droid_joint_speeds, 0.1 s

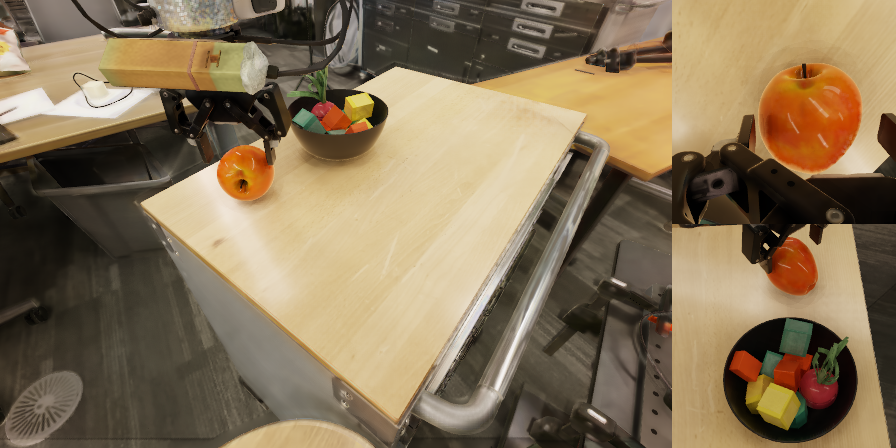R joints 10 41 6 -76 -5 116 74, 709 179 58, -2 -1 -100, 84 54 -2, 88. Camera 359 392 313, 46 -54 -70, -78 -63 -2

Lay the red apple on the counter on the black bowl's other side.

[0.00, 0.01, 0.00, -0.04, 0.00, 0.05, 0.01, 0.00]
